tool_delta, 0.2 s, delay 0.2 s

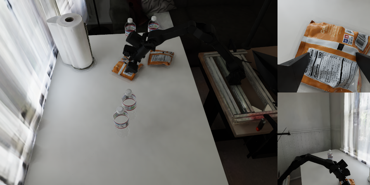R -60 815 843, -55 83 9, 16 0 99, 86. Camera 848, 0 78 62, 100 0 0

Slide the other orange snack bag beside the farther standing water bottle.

R502527503497500504501
